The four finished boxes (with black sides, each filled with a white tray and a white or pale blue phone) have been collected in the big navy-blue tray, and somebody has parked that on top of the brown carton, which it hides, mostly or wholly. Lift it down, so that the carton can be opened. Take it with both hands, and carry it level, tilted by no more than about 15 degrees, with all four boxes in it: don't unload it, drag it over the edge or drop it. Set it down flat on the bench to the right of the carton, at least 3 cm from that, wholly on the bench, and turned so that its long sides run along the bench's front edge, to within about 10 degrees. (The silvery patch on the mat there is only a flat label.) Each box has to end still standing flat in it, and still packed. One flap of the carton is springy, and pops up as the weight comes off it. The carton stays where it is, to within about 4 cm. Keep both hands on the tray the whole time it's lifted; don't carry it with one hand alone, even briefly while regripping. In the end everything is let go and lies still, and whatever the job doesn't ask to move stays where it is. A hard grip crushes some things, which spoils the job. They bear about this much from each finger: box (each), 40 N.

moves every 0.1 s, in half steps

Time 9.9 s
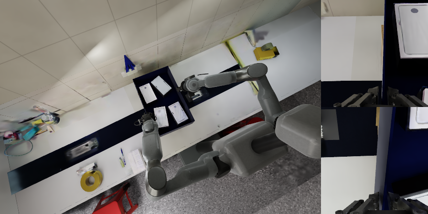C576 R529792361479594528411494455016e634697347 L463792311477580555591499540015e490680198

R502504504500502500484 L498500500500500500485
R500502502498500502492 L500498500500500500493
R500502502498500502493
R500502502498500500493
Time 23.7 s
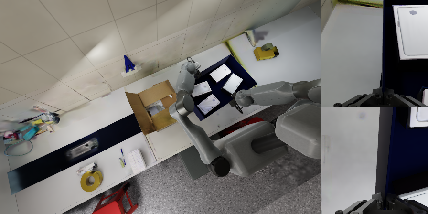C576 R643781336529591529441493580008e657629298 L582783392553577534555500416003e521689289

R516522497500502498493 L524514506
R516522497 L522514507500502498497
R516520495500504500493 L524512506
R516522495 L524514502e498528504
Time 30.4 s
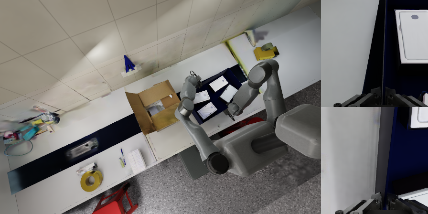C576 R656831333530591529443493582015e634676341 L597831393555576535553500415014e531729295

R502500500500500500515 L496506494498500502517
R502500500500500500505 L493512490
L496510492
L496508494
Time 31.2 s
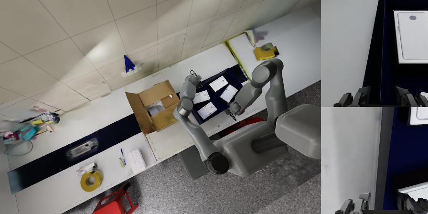C576 R656824332530591528443494582046e636669337 L596826392554577534553499415047e528724295

R496406504502502500529 L504400506502502500528
R493404508502500502538 L504400504502502500536
R493410508502498502524 L506406502502500498524
R495446508504500502514e523438448 L506444500500500498514
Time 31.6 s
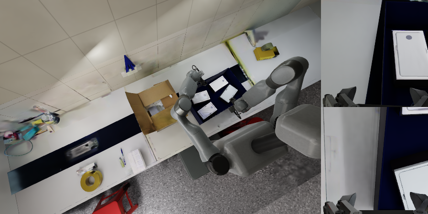C576 R656807333531591528443494582087e644650327 L596808392554577534553500415087e524714293

R492480506e503476478 L506480502
R498496502 L504498498
hold
hold
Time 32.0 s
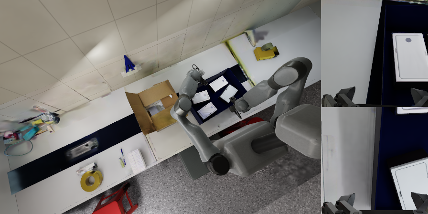C576 R656806333530591529443493582088e644648324 L596807392555577534553500415088e523712293

hold
hold
hold
hold
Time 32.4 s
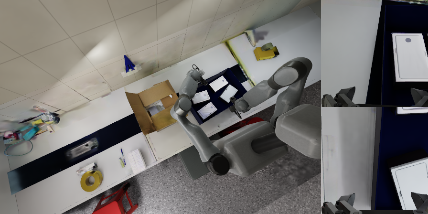C576 R656806333530591529443493582088e644648324 L596807392555577534553500415088e523712293

hold
hold
hold
hold
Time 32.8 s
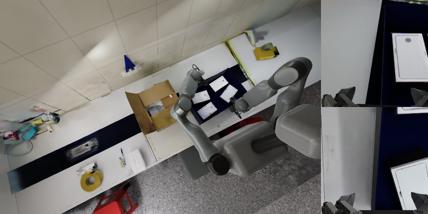C576 R656806333530591529443493582088e644648324 L596807392555577534553499415088e523712293

hold
hold
hold
hold
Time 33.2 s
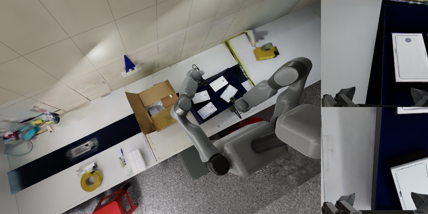C576 R656806333530591529443493582088e644648324 L596807392555577534553499415088e523712293

done
